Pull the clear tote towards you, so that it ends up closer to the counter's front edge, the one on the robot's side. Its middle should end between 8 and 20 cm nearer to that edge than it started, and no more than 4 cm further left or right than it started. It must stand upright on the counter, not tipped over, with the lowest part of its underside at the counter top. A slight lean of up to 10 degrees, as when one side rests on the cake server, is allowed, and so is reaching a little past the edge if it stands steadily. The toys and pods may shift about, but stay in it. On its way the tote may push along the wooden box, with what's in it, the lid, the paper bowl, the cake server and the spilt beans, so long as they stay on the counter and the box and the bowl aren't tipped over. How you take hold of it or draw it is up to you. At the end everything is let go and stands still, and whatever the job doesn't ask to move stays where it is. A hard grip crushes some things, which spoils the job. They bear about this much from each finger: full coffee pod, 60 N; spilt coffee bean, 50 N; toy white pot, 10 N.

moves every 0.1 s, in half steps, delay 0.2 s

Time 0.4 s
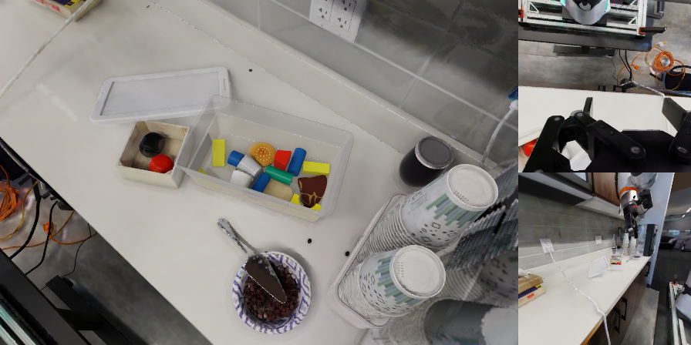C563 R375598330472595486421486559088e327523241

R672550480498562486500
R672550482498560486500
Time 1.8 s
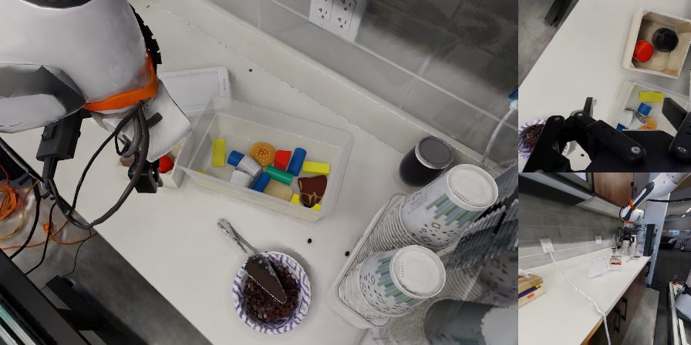C563 R462625319494600508504492600088e360523269

R662554494502540494500
R636546496502532494500
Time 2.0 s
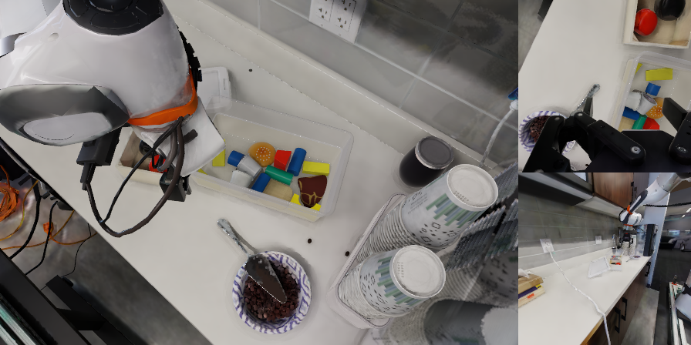C563 R475629318497600509515492599088e368526274

R616538498500528496500
R588526501500520496500
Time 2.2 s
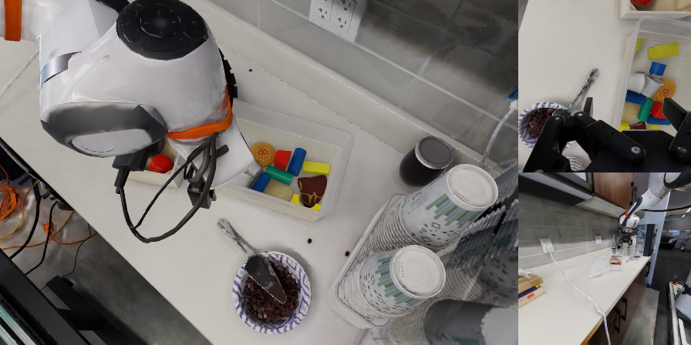C563 R485633317500600509524491597088e375531278

R566516503502516498500
R544506503502510498500
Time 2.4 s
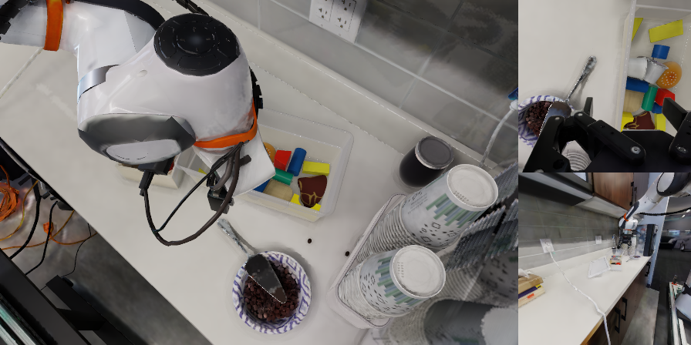C563 R492637316502600509529491595088e380534281

R528500502502508498500
R520496500502506498500
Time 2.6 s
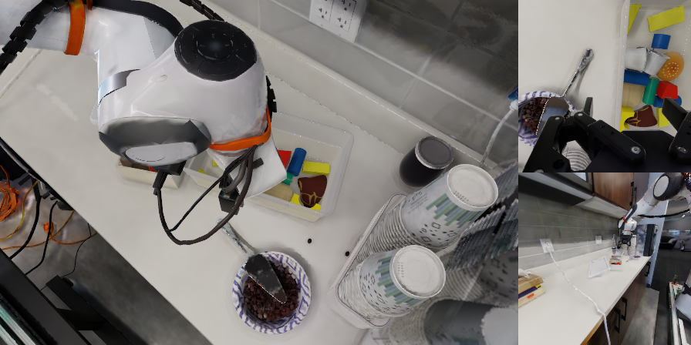C563 R496638316502600508532491594088e383536282

R514494500
R512496500
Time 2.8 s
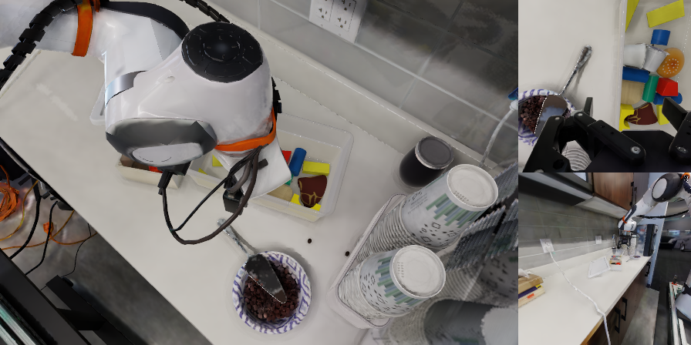C563 R498639316503600508533491594088e384537282

R512496500
R510498500
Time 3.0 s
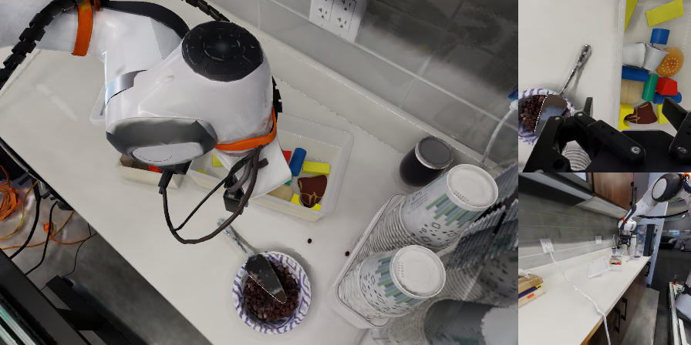C563 R498638316503600509533491594088e384537282

R508500500
R506502500
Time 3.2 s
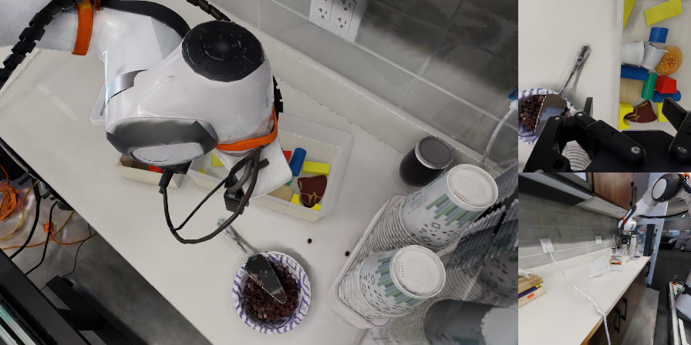C563 R498638316503600509534490594088e384537282

hold
hold
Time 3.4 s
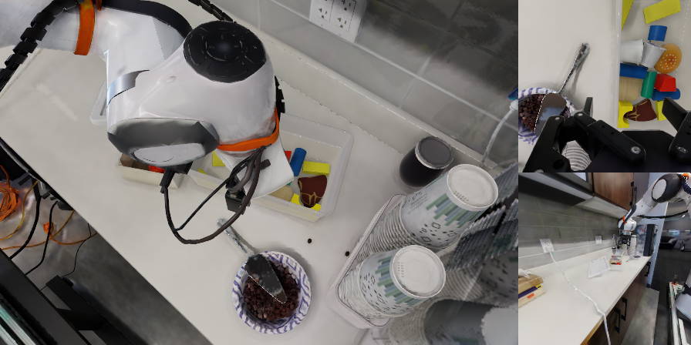C563 R499638316504600509535490593088e384538282

hold
hold
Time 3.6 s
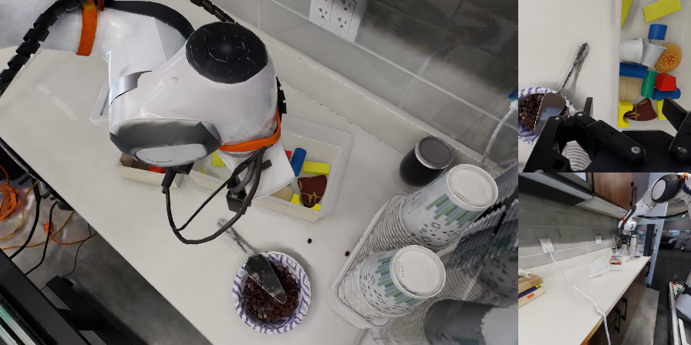C563 R499638316504600509535490593088e385538283

hold
hold
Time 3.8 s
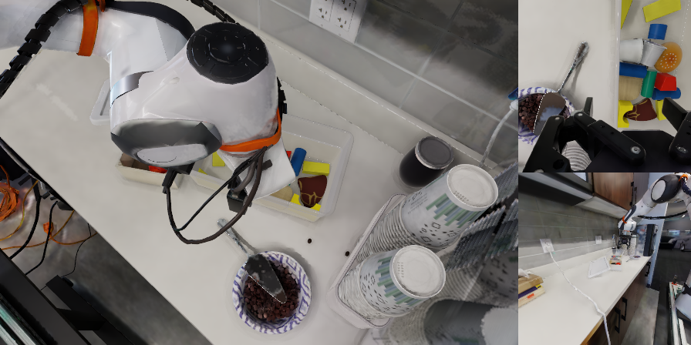C563 R500638316504600509535490593088e385538283

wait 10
R494520494500498502460
R492540490500498502460
R494566490500496502461
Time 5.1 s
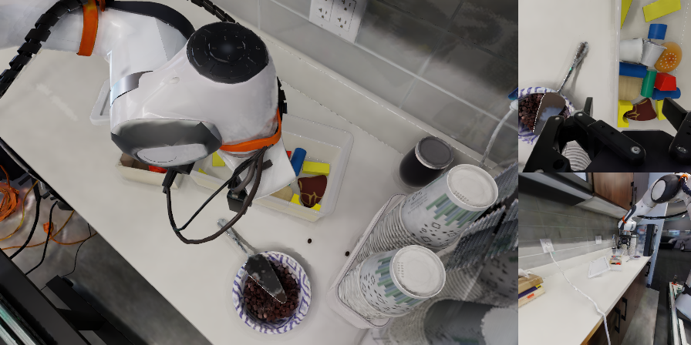C563 R500638316504600509535490593086e385538283

R496586492500494500471
R500580498500494498481
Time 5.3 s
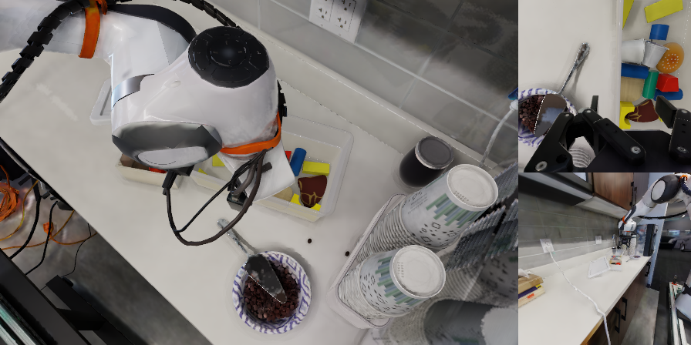C563 R499640316503600509535491593069e385538283

R502568502500494498491
R502540506502496496500
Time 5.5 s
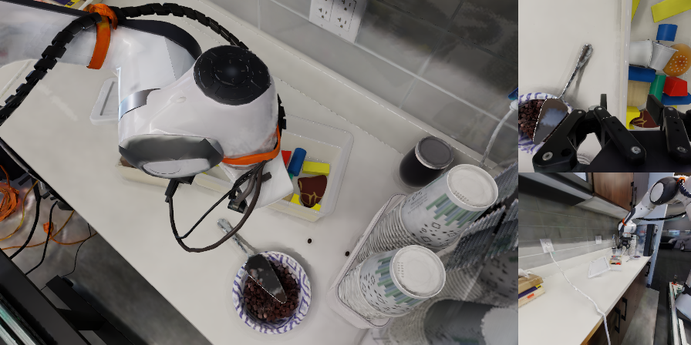C563 R499646315502600509535491593050e387540284

R502518506502496496500
R500506506502496496500
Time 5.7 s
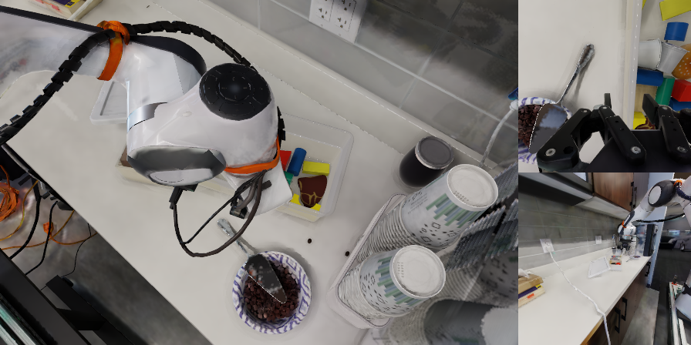C563 R499651314502600508535492593045e388541285

R500502504502494498500
R498502504502494498500
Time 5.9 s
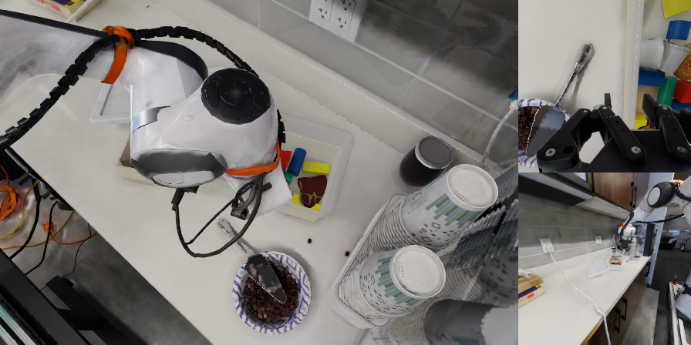C563 R499652315502600508535492593045e389542285

R498502504502494498500
R498502504
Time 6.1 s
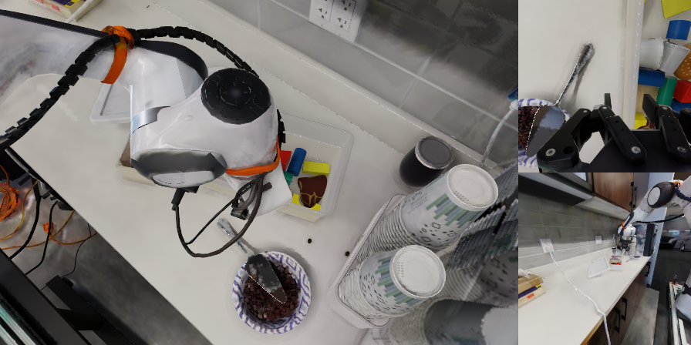C563 R499652315502600508535492593045e389542285

hold
hold
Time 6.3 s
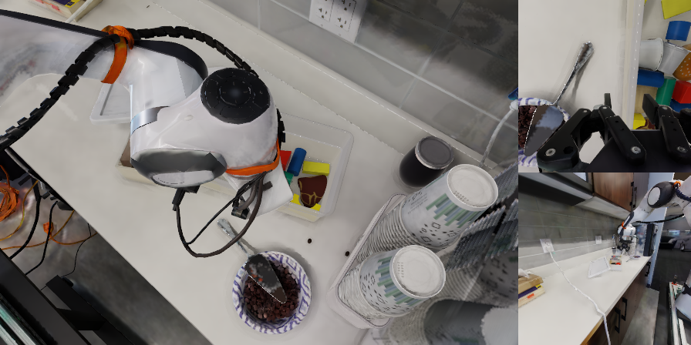C563 R499652315502600508534491594045e389542285

hold
hold
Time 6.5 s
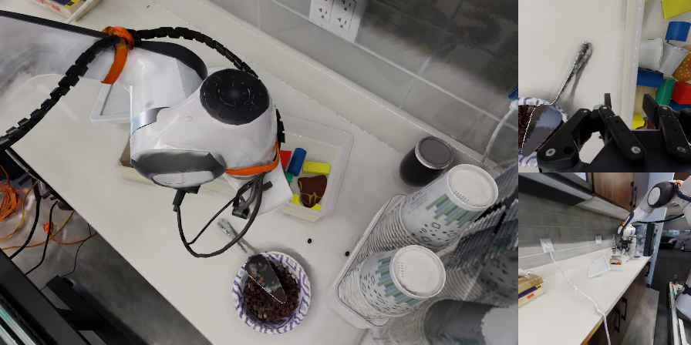C563 R499653315503600509533491594045e389542285

R498496500
R498496500
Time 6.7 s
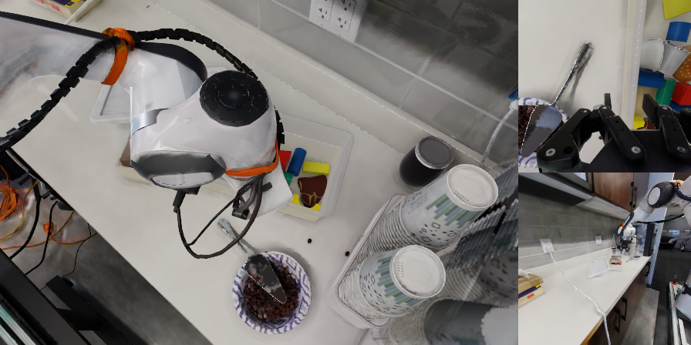C563 R499653315503600509532491594045e389542285

R498496500
hold
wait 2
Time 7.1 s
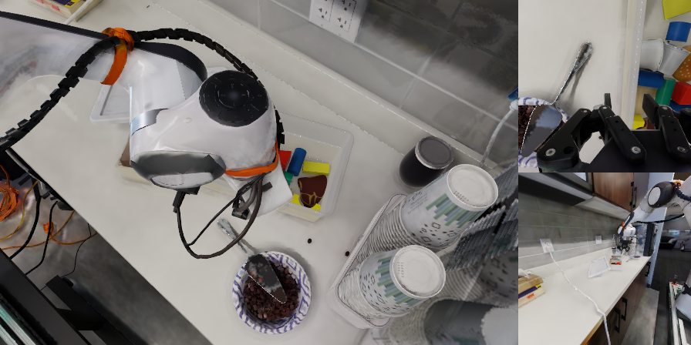C563 R499653315503600509532491594045e389542285

hold
hold
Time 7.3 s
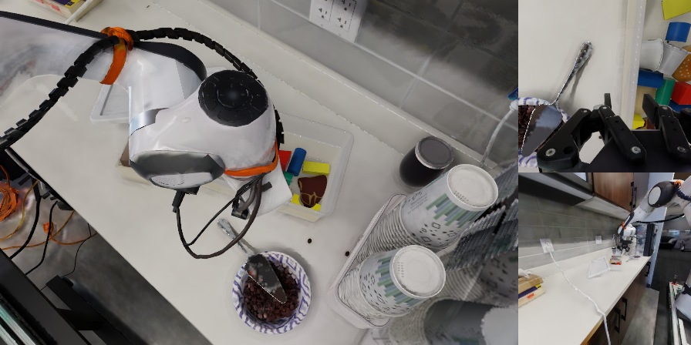C563 R499653315503600509532491594045e389542285

R498500500500502500460
R498500500500502500460
R500500500500502500460
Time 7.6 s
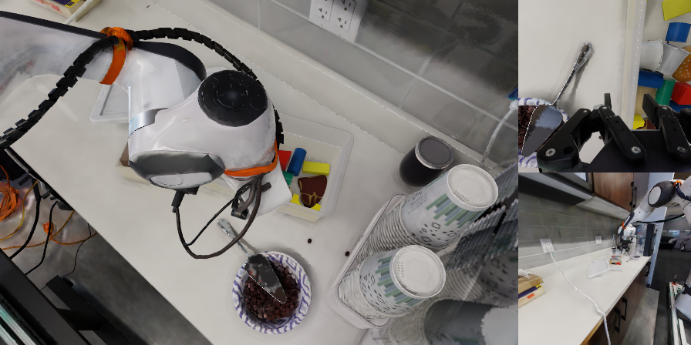C563 R499653315503600509533491594043e388542284

R500500500500500500469
R500500498500500500479
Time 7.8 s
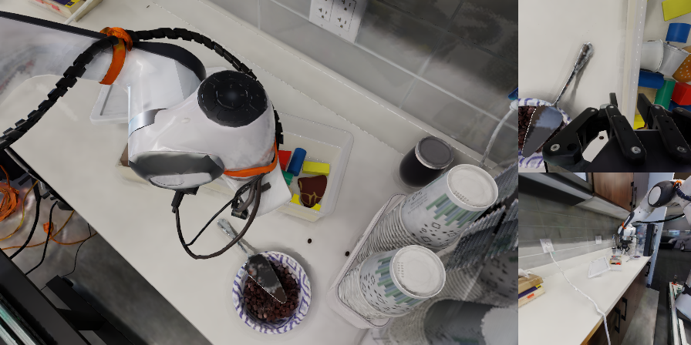C563 R499653315503600509533491594026e388542284

R500500498500500500489
R492502488500500500494
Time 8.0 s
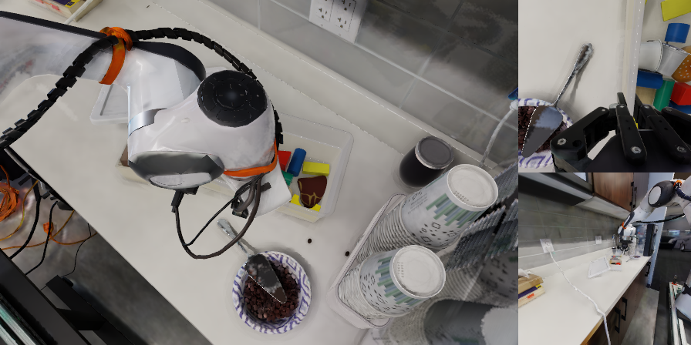C563 R499652315503600509533490594009e388541284

R486502480500500500494
R471502462500500500494
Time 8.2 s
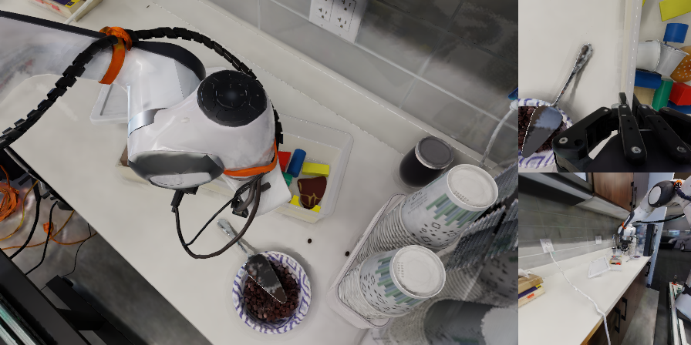C563 R499652315503600509533490594007e388541284

R457502445
R447502433
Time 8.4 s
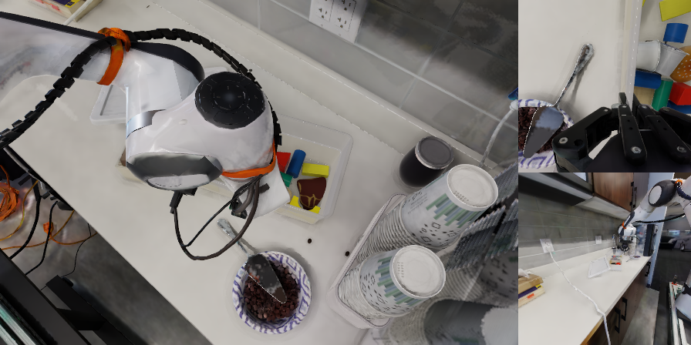C563 R498652314503599510533490594007e388541284

R439502427
R437502425
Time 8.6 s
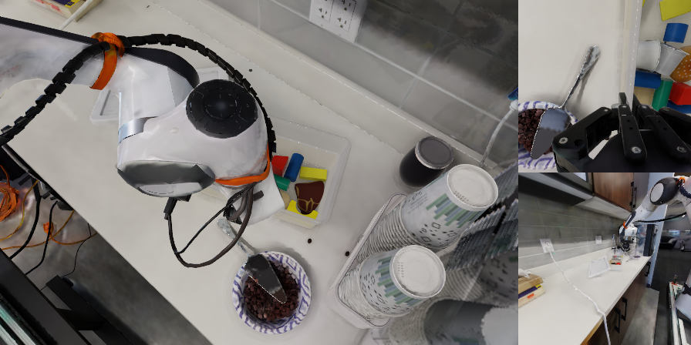C563 R496652312503599510534489594007e386539282

R435502425
R441502429
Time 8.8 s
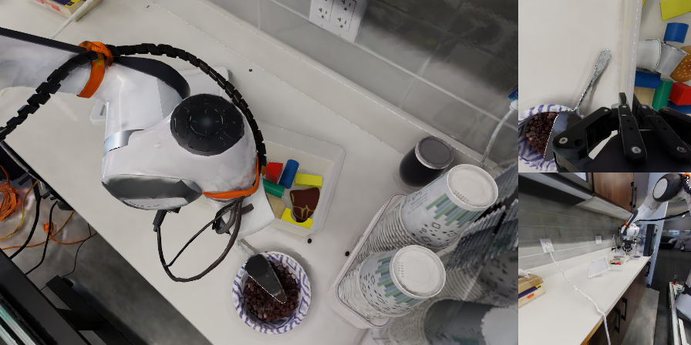C563 R492652307503599510534489593007e384536280

R445502435
R457502447
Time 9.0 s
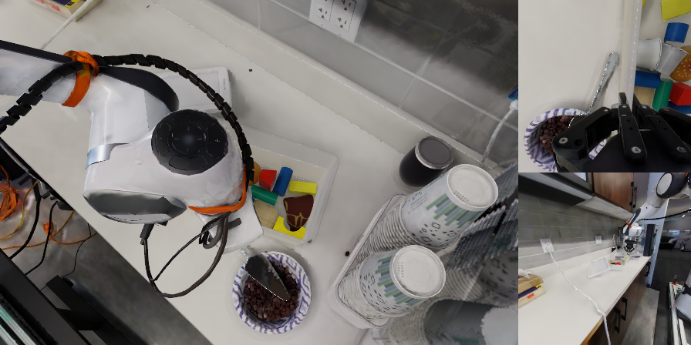C563 R488652302503599511534489593007e381534278

R467502458
R478500470
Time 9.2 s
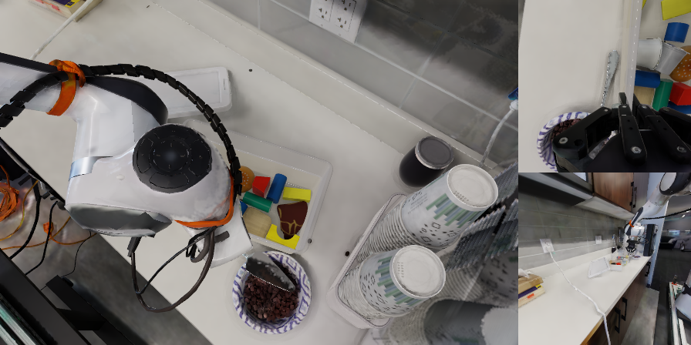C563 R485652298503599511534489593007e378532276

R486500478
R492500482494496500494
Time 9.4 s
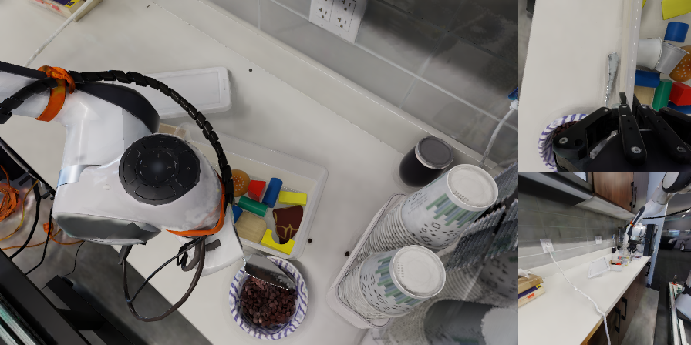C563 R483652296503599511534488593007e377531275

R496500484494496500494
R498500484494496500494
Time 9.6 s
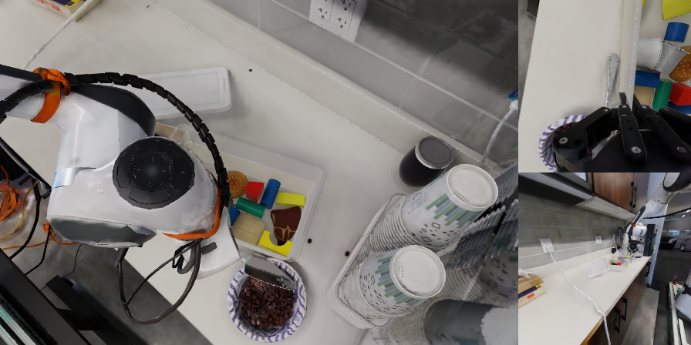C563 R482652296503599512534488593007e376530274

R498500484494496500494
R498500486
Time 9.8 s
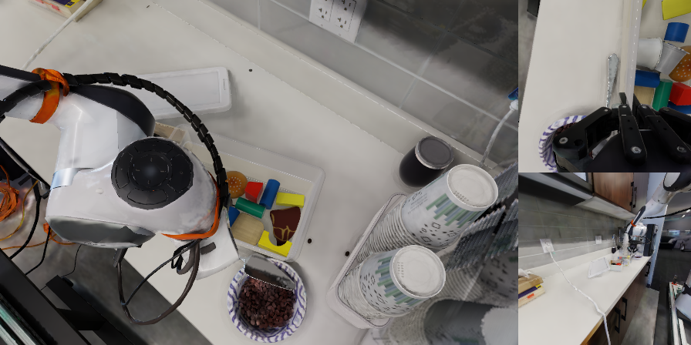C563 R482652296503599511534488593006e376530274

R500500490
R500500494
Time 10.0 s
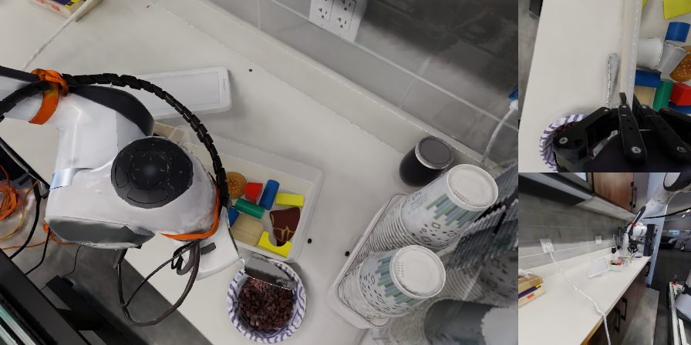C563 R482652295503599510533489594007e376530274

hold
hold
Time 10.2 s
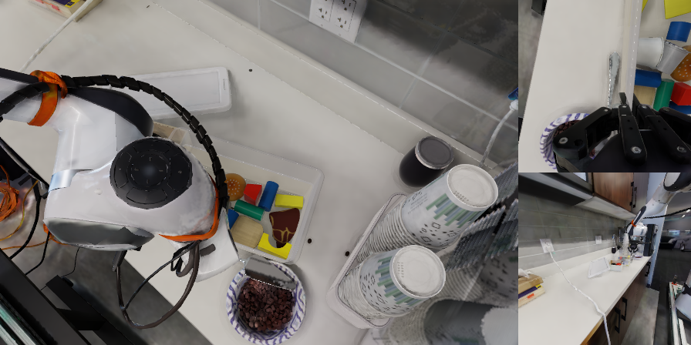C563 R481652294503600509533490594007e375530274

hold
hold
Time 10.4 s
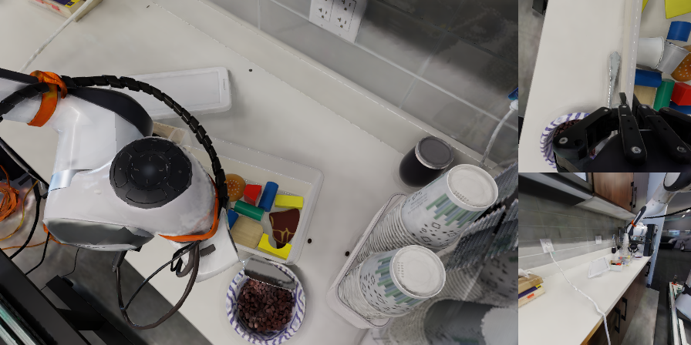C563 R481652294503600509533490594007e375530274

R500500502500500500540
R500500502500500500540
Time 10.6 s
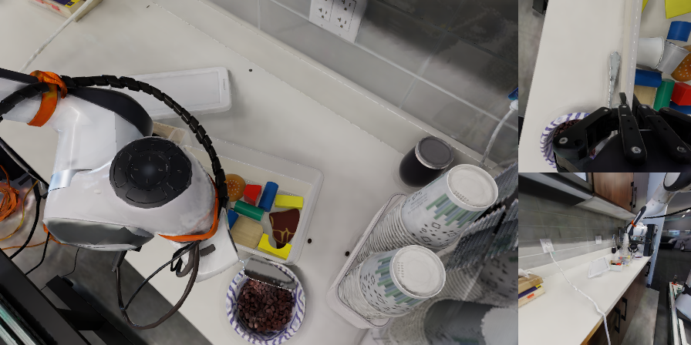C563 R481652294503600509533490594007e375530274

R500498502502500500540
R502494504502502500540
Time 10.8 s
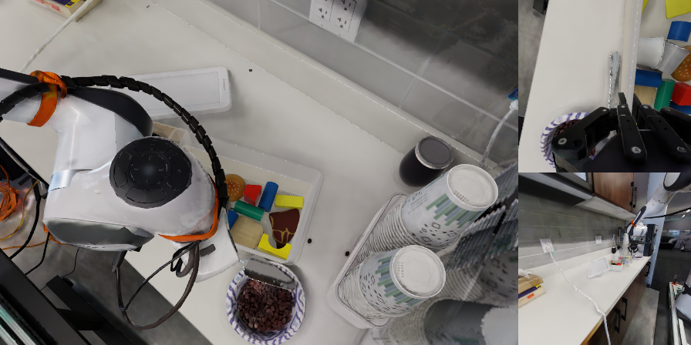C563 R481652293503600509532491594014e375530274

R500462502502502500540
R500430498502502500540
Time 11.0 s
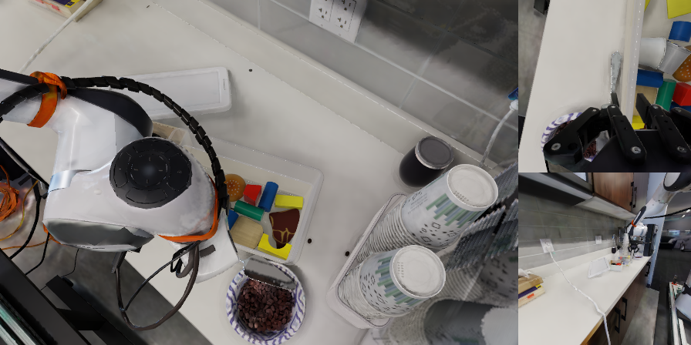C563 R481653293503600508532491594033e375530274

R498394494502502500540
R496368494502502500531
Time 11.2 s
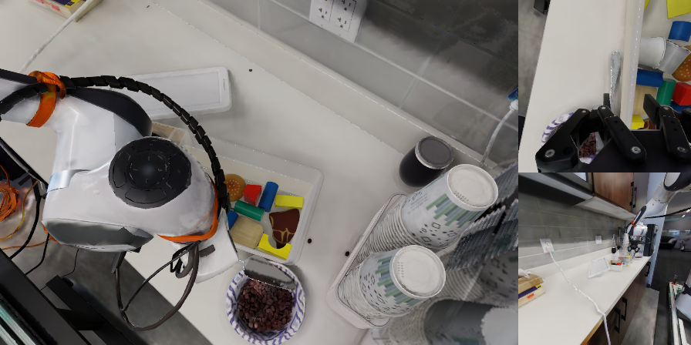C563 R481651293503600508532491594052e375529273

R496396498502504500522
R498434502502504502513
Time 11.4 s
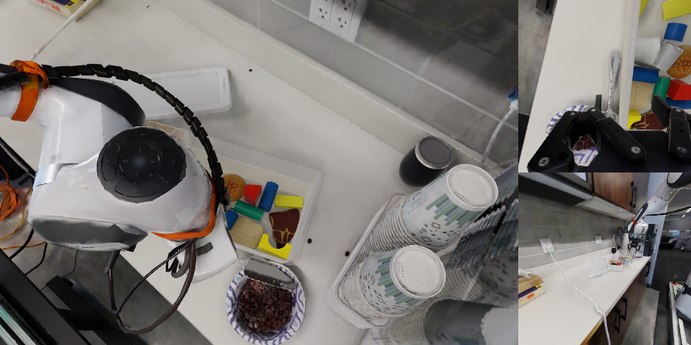C563 R481644292503600509531491595070e372528272

R498474504
R502498504
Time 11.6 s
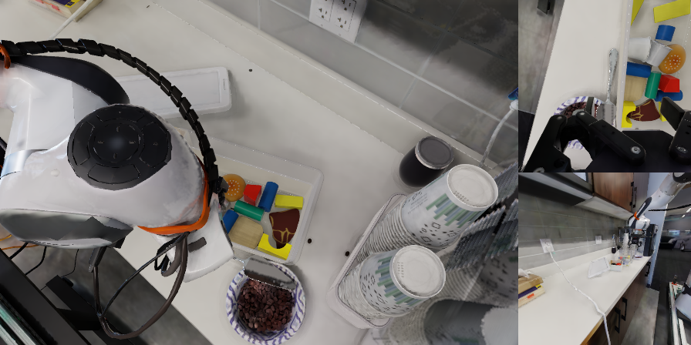C563 R481636291504599510531490595086e368526269

R506504506
R508504506
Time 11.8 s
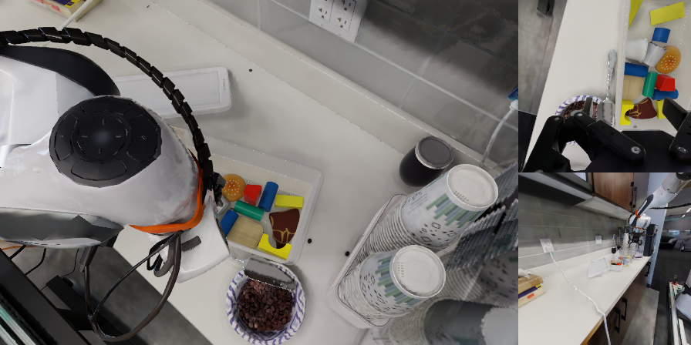C563 R480633291503599510531489594088e366525268

R508502506
R510502504
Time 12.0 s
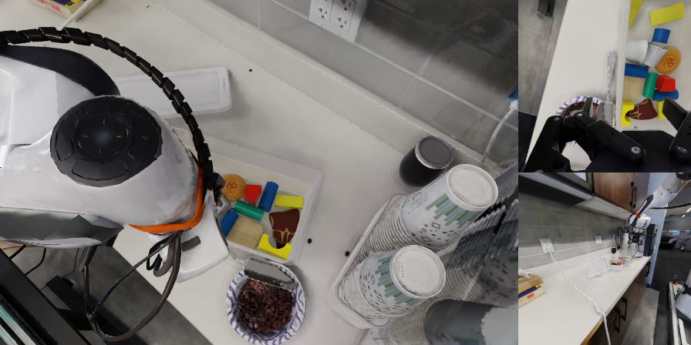C563 R480633291503599510532489594088e366525268

R508500502
R506500500
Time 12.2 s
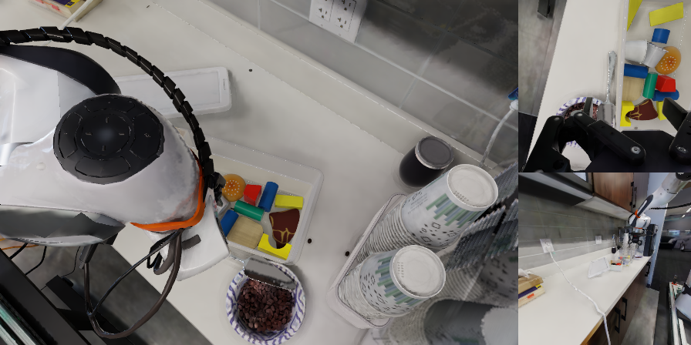C563 R480634292503599510532490594088e367525269

hold
hold
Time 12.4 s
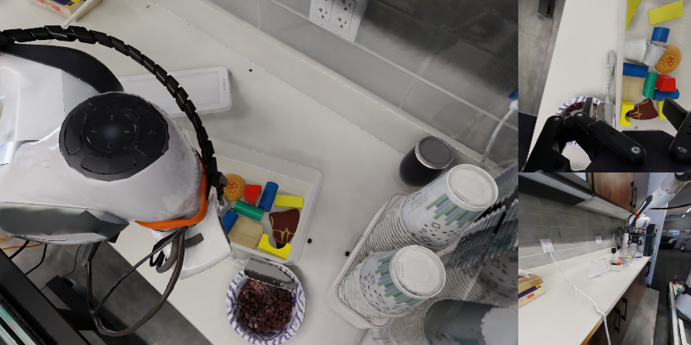C563 R481634292503600509533490594088e367526269

hold
hold
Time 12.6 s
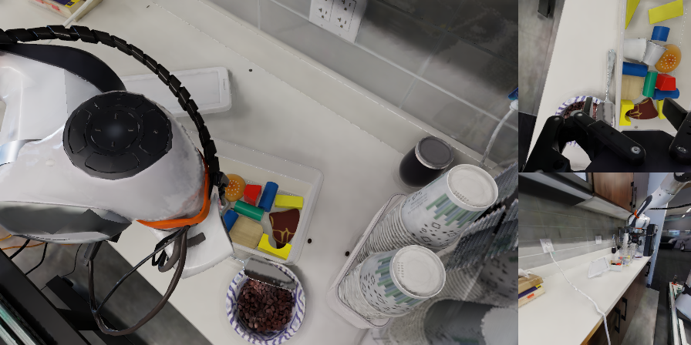C563 R481634292503600509533490594088e368526269

hold
hold
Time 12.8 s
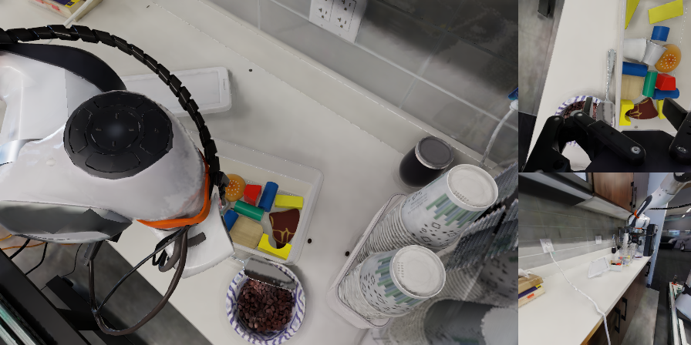C563 R481634292503600509533490594088e368526269

hold
hold
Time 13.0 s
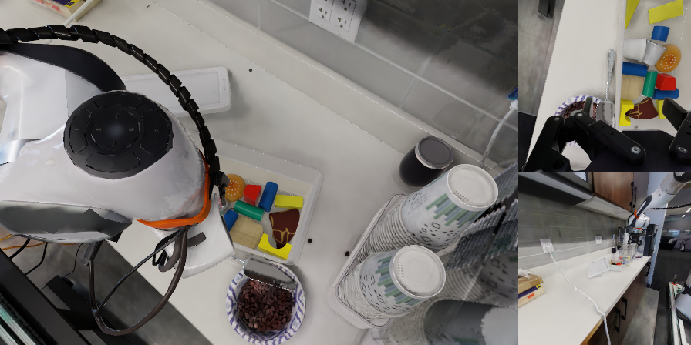C563 R481634292503600509533490594088e368526269

hold
hold
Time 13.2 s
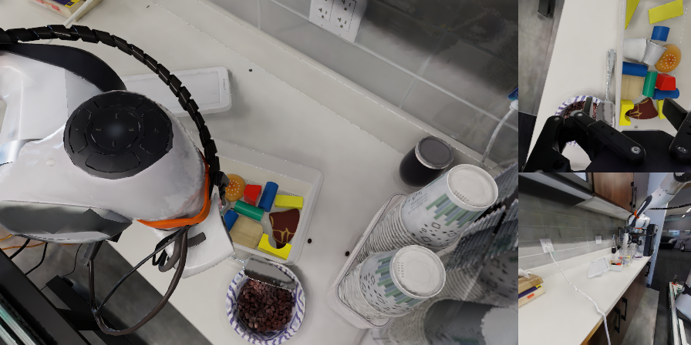C563 R481634292503600509533490594088e368526269

hold
hold
